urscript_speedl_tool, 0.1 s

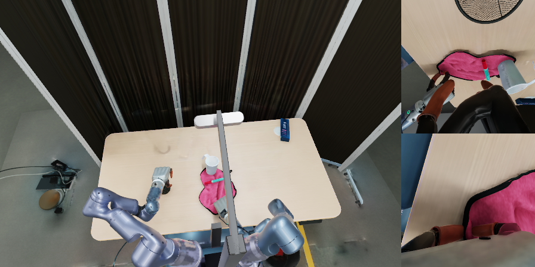R 75 1382 423, -16 98 -6, -41 -1 91, 7, tips -4 102 106, -18 112 138, -21 86 87, -36 86 75, -51 88 65. L -188 1204 534, 57 82 1, 2 -2 100, 35, tips 26 90 117, 47 121 137, 39 78 83, 51 81 67, 66 79 55. Camera 1397, -2 82 57, 100 3 0

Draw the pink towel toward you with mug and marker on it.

speedl(in_tool([0.005, -0.004, 0.000, 0.00, 0.00, 0.00]), a=5) # right
rq_move(254) # right
set_thumb([0.000, 0.000, 0.000]) # right
set_index([0.000, 0.000, 0.000]) # right
set_middle([0.000, 0.000, 0.000]) # right
set_ring([0.000, 0.000, 0.000]) # right
set_little([0.000, 0.000, 0.000]) # right
speedl(in_tool([-0.018, 0.012, 0.011, 0.03, -0.01, 0.00]), a=5) # left
rq_move(174) # left
set_thumb([0.000, 0.000, 0.000]) # left
set_index([0.000, 0.000, 0.000]) # left
set_middle([0.000, 0.000, 0.000]) # left
set_ring([0.000, 0.000, 0.000]) # left
set_little([0.000, 0.000, 0.000]) # left
